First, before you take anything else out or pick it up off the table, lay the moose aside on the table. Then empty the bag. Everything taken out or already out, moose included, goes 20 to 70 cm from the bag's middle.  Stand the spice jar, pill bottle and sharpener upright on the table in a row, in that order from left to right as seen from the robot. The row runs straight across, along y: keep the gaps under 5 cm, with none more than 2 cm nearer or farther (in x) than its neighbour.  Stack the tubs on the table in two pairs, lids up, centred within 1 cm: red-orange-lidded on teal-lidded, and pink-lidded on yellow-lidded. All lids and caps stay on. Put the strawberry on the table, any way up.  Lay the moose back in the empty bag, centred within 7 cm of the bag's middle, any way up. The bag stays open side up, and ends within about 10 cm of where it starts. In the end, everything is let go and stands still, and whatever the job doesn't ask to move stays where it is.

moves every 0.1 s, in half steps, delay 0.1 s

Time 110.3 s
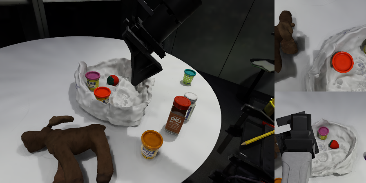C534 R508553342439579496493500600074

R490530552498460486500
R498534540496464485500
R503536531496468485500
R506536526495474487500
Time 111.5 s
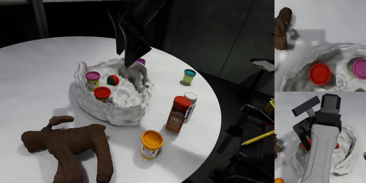C534 R500551358443579479464499593074

R510538510495494487500
R513538502494496488500
R514538500494498488500
R513538502495498489500
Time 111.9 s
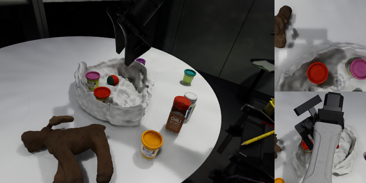C534 R500551359444580477462499592074

R513538502495498489500
R510536502495500489500
R509528501496500492500
R504512501
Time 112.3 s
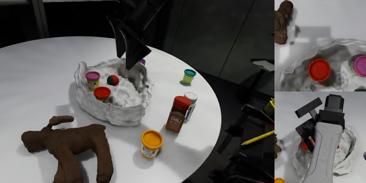C534 R501555359447581476461503592074

hold
R498496499
R497494500
R497494500
R497494500
R497496500
R497496500
R497496500
R497496500
R497496500
R499496502
R497496500
R497496500
R499496502
R497496500
R500496500
hold
R486510492
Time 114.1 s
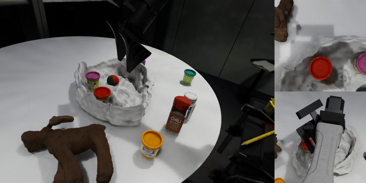C534 R502557359448582475461504592074

R471522482
R452540474
R439560469
R439570469
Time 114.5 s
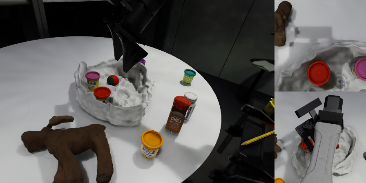C534 R498557358446581475461502592074

R448580476499502494500
R459576486502504494500
R464566492502504497500
R471562497504504498500
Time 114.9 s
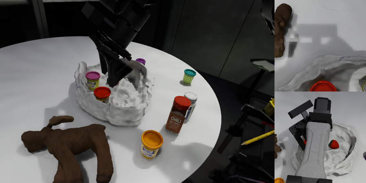C534 R491567353448581473460504591074

R480556498
R485552497
R493554495501504496500
R502562494500504493500
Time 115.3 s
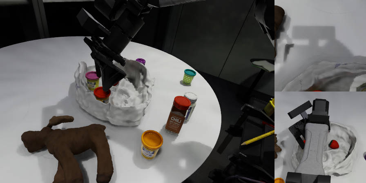C534 R486570354445580475460501592074

R505566493500502490500
R506566492501502488500
R506562492500502490500
R506558492500502490500
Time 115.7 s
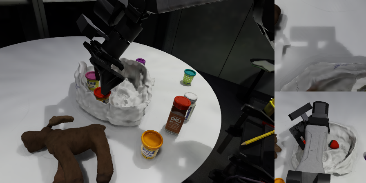C534 R486574354444579476461501592074

R509552491500502490500
R509548491500502490500
R511546491498502489500
R511544491498502489500
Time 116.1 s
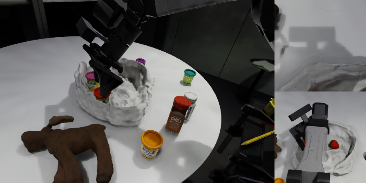C534 R485575354444579476461501592074

R511544491498500489500
R511544491498500489500
R511540491500500490500
R510526492500500493500
